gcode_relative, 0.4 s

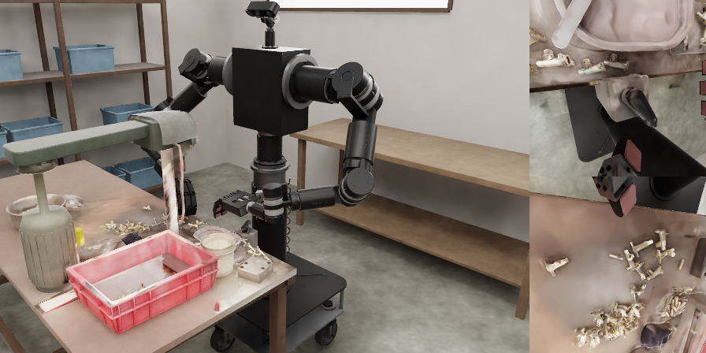R 366 -302 75, -57 37 -73, 77 55 -33, 117, tips -37 84 167, 69 210 227, 66 239 203, 64 257 170. L 274 103 78, -91 -33 -27, -42 76 50, 117, tips -33 -92 164, 55 -218 212, 49 -244 186, 48 -262 154. Base. Camera 1496 1412 924, -67 -66 -34, -71 71 0

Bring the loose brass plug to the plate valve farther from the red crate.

T1 G91 G1 X23.0 Y-4.3 Z-3.3 A-1.3 B-1.6 C0.0 S117.0
T2 G91 G1 X8.9 Y-13.5 Z-7.2 A-1.2 B1.2 C-1.4 S117.3
